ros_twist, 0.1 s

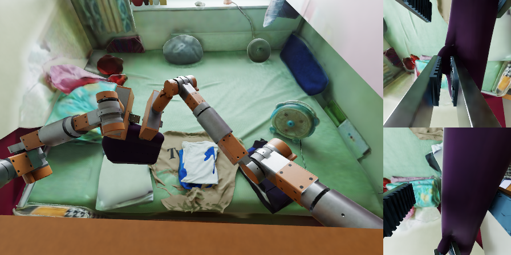R 504 214 431, 15 49 -86, -99 4 -14, 76. L 498 266 481, 46 21 -86, -89 12 -45, 9. Base. Camera 61 0 1022, 61 2 -79, 3 -100 -1

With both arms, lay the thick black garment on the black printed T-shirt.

right_twist: {linear: {x: -0.003, y: 0.001, z: -0.010}, angular: {x: 0.00, y: 0.00, z: 0.00}}
right_gripper: {position: 0.076}
left_twist: {linear: {x: 0.000, y: 0.000, z: 0.000}, angular: {x: 0.00, y: 0.00, z: 0.00}}
left_gripper: {position: 0.000}
cmd_vel: {linear: {x: 0.000, y: 0.000}, angular: {z: 0.00}}
